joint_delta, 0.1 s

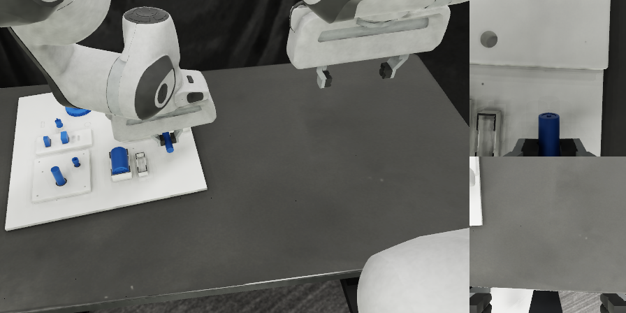R joints 0 -38 1 -158 0 120 45, 334 -242 320, 1 -2 -100, 2 -100 2, 78. L joints -20 29 -2 -126 4 156 12, 511 40 59, 2 0 -100, 13 -99 0, 14. Camera -122 5 700, 66 -11 -75, -17 -99 0

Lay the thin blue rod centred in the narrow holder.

L540449489445494497554495
